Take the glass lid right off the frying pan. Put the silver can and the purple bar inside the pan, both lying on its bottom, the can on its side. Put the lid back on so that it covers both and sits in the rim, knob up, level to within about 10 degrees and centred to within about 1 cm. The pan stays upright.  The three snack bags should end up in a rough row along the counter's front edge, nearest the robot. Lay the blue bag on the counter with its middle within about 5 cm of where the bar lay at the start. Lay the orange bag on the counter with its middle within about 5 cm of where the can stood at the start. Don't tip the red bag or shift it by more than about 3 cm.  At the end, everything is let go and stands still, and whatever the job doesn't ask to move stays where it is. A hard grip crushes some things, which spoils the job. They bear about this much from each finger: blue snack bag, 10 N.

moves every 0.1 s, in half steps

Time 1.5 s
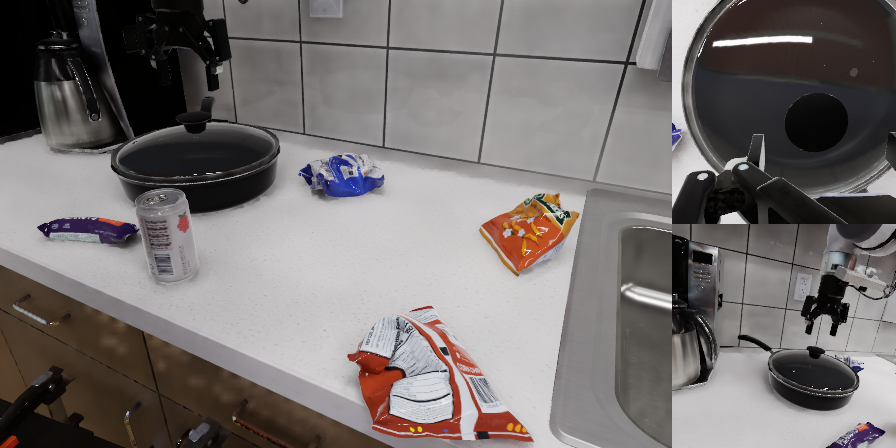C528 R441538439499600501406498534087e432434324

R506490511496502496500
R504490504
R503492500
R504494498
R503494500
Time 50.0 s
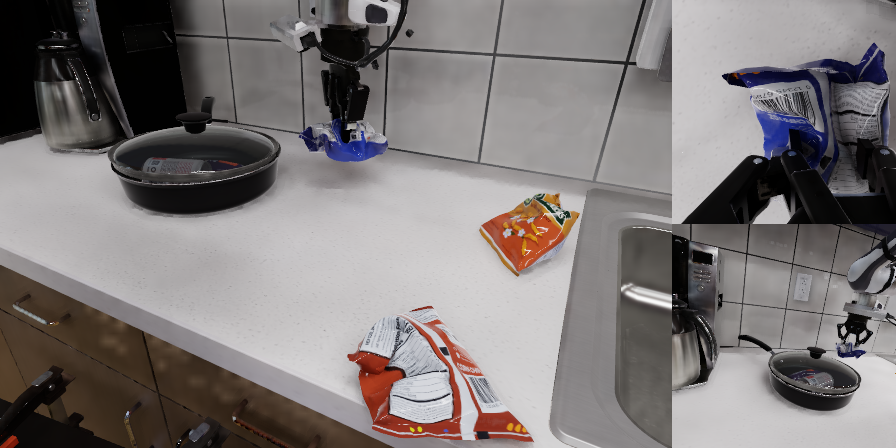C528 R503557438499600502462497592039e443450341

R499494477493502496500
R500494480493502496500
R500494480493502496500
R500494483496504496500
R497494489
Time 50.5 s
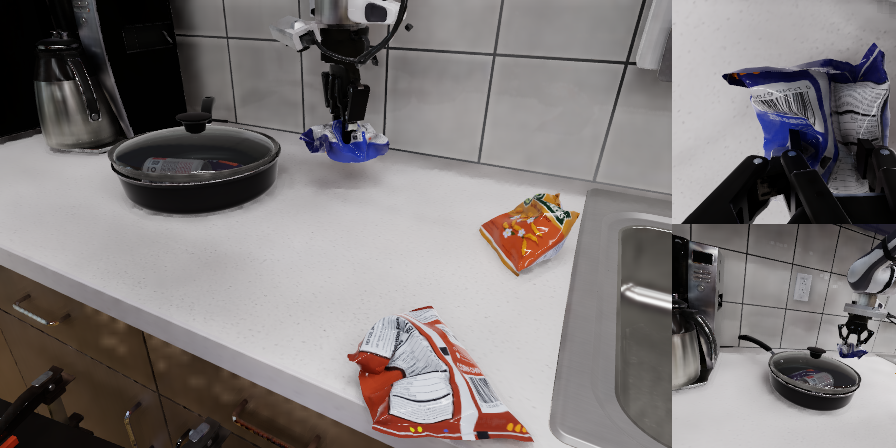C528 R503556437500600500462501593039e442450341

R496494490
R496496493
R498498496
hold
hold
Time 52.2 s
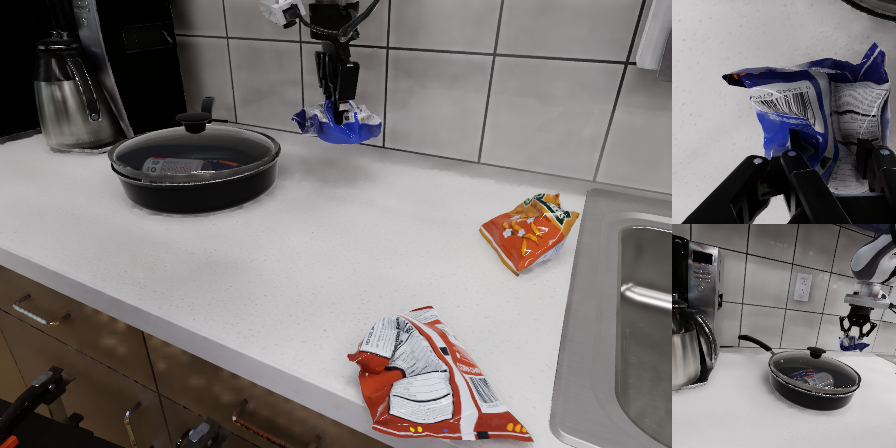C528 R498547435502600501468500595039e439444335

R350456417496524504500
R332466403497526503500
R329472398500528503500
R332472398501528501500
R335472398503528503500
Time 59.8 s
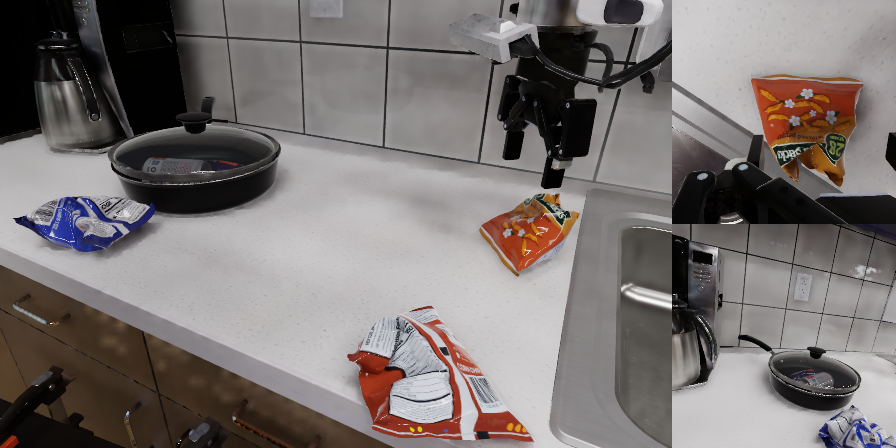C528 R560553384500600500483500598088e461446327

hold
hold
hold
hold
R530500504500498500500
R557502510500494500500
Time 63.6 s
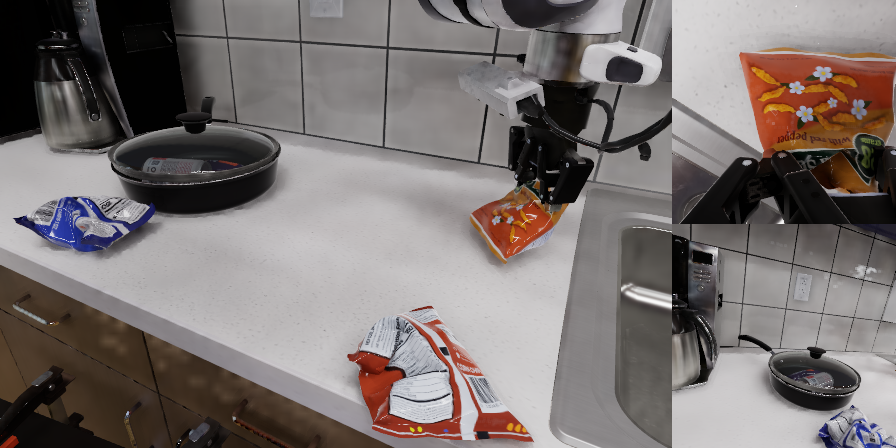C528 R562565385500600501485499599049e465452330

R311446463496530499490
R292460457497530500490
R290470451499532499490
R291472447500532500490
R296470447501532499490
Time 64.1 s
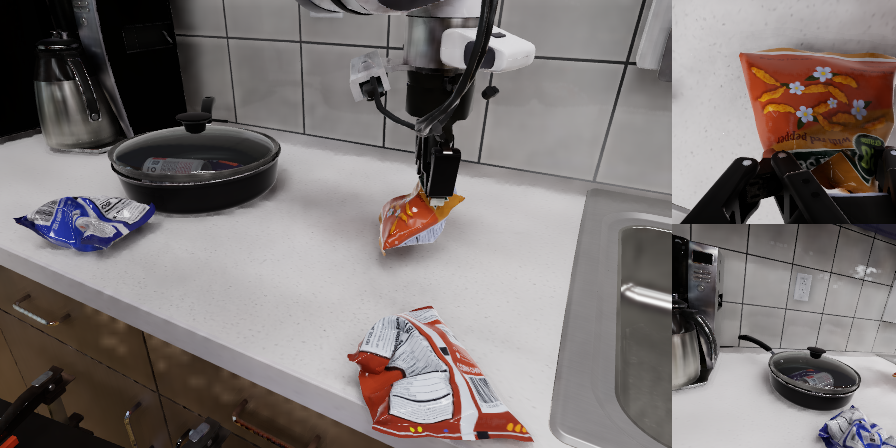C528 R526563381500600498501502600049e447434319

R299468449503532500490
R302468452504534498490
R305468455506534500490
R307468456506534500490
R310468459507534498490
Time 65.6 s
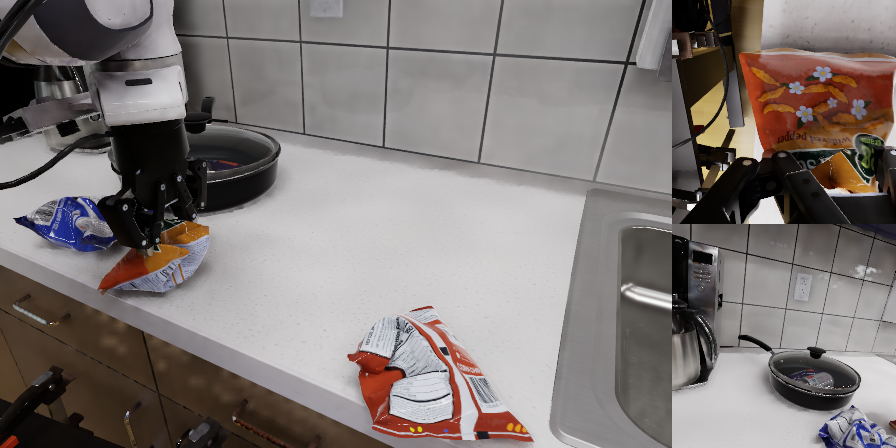C528 R454570365499600499537501593049e433422284

R515496517500508497490
R513492518501508499490
R513492518501508499490
R513492515500506500490
R510494512
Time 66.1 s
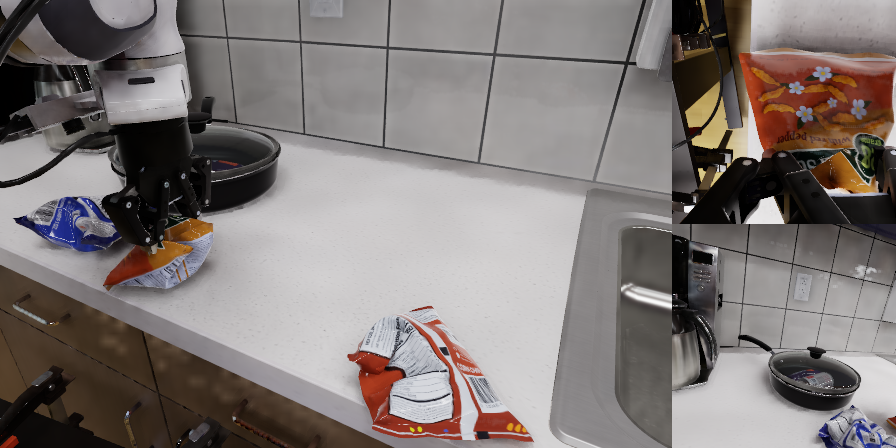C528 R455569366500600500539500592049e433422285

R507498507
hold
hold
R498500496
R497500494
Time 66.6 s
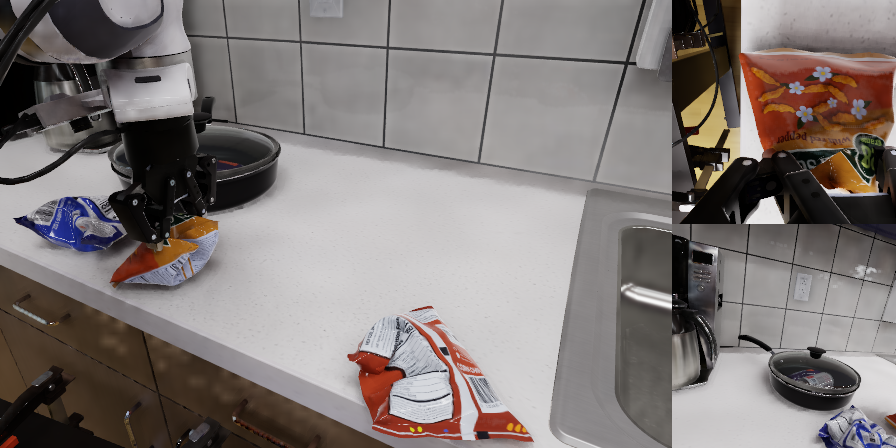C528 R456569367500600500540500592049e433422286

R498498496
R497498497
hold
hold
hold
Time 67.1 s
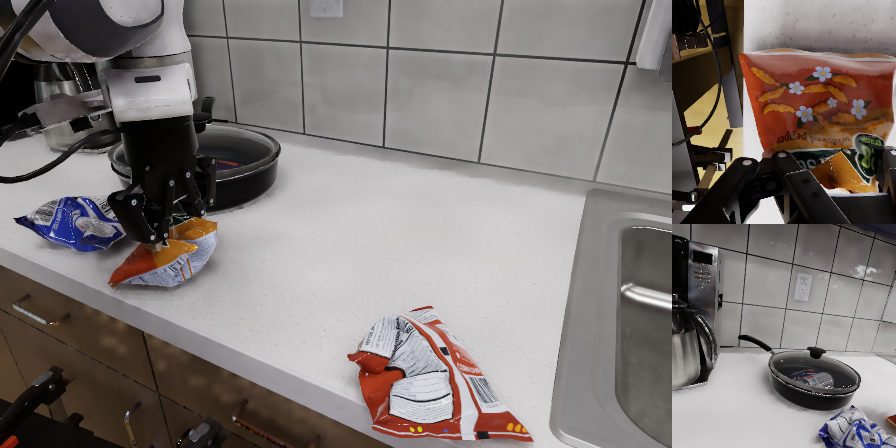C528 R455569367500600499540501592049e433422286

R500496500500500500538
R500496500500500500538
R500494500501500499538
R499494499501500499530
R499470499501500499521
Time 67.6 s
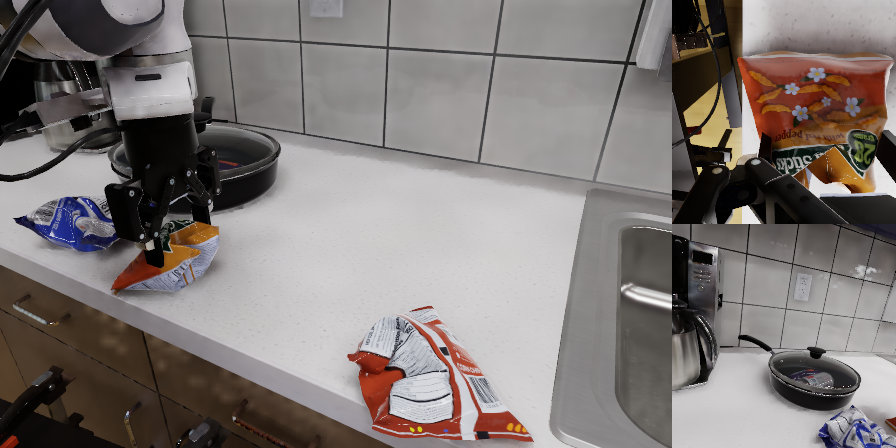C528 R455569367499600499540501592081e433422285

R500448497500500500511
R499408499
R501376499
R503366497
R507368493504500496500
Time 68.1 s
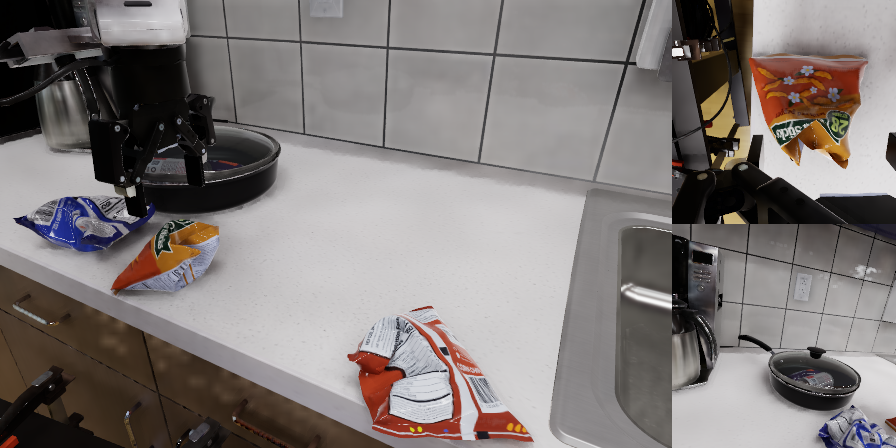C528 R454552368497600498540503592088e432423272

R510398490503500494500
R511426488501500493500
R512462490501502493500
R513484493500502492500
R514498494498502493500
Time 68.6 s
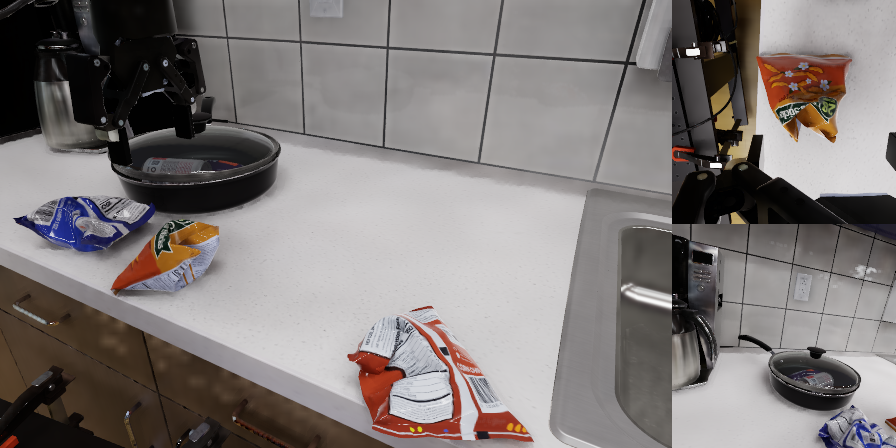C528 R453540367497600500539501592088e431425260

R515502495498502493500
R517504494498502493500
R515504495498502493500
R514504497498502493500
R508504497
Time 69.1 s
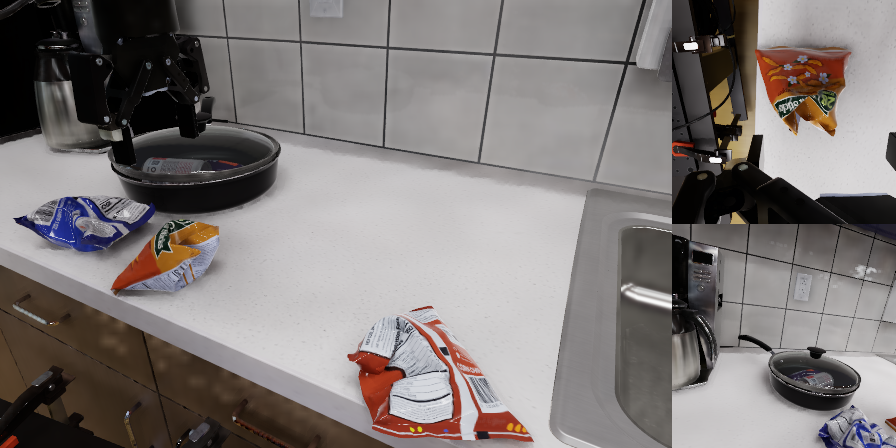C528 R455540367499600500540501592088e430425260

R504504498
R501506499
R500504500
hold
hold
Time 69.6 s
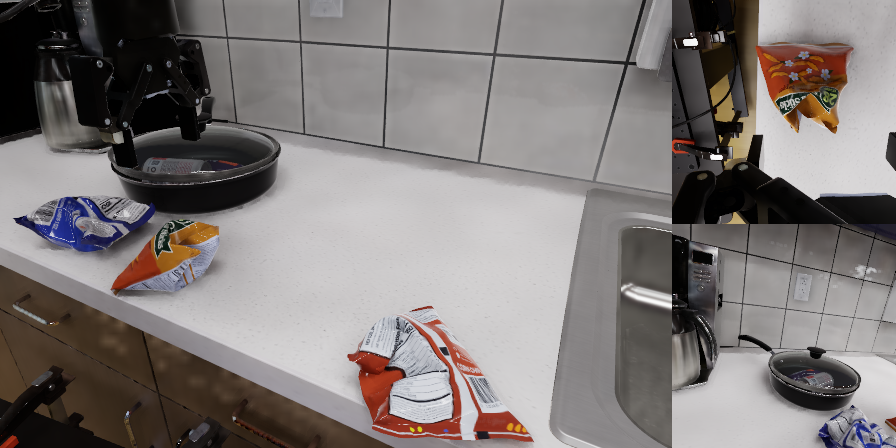C528 R455541366500600499540501592088e430425260

hold
hold
hold
hold
hold
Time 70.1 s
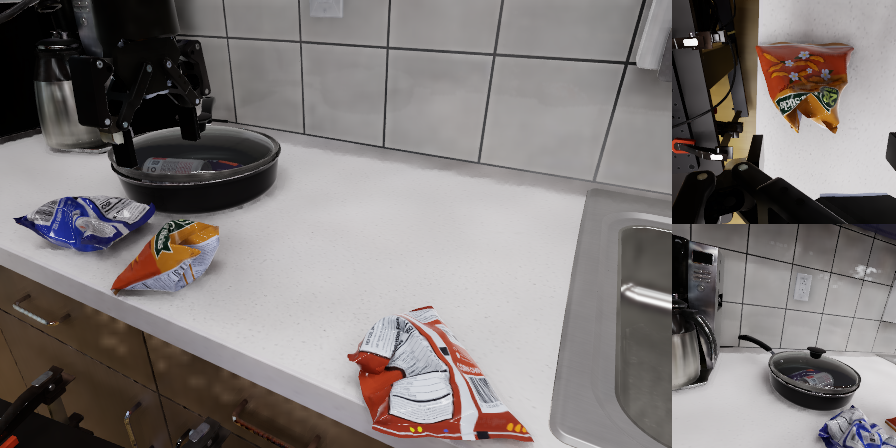C528 R455541366500600499540501592088e430425260

hold
hold
hold
hold
hold
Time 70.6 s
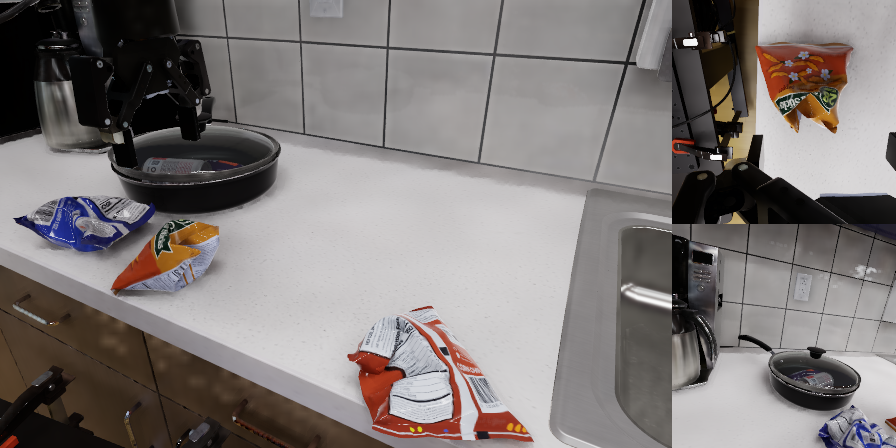C528 R455540367500600499540501592088e430425260

done
